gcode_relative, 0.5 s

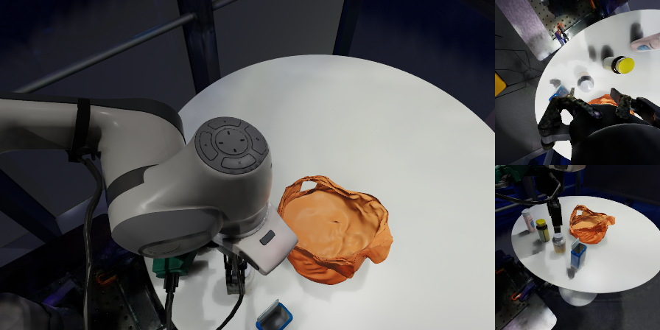R 389 -125 137, 1 2 -100, 54 84 2, 85. Camera 286 -314 770, 30 44 -85, 83 -55 0

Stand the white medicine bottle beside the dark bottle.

G91 G1 X-2.3 Y0.2 Z8.4 A0.0 B0.0 C0.0 S85.6
